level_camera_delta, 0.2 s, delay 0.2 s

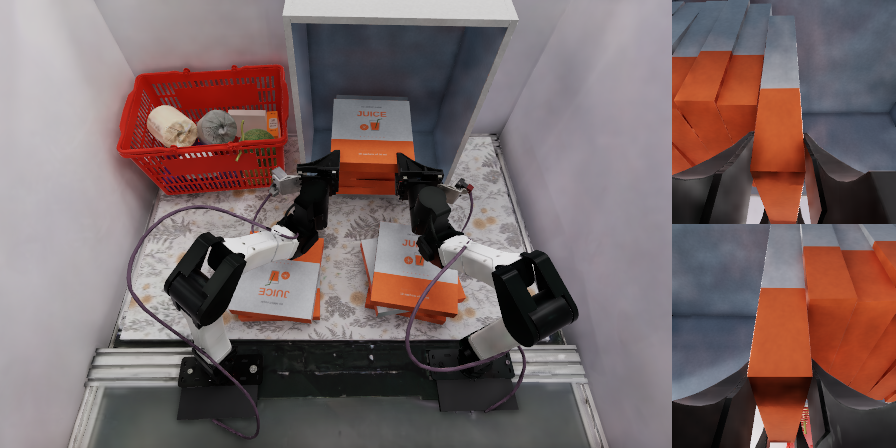R 163 711 610, 1 -1 100, -1 100 1, 34. L -6 710 619, 4 1 100, 1 -100 1, 36. Camera 962, 0 86 52, 100 0 0

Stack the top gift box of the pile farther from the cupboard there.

R502499506501498500466 L506501504502505500464
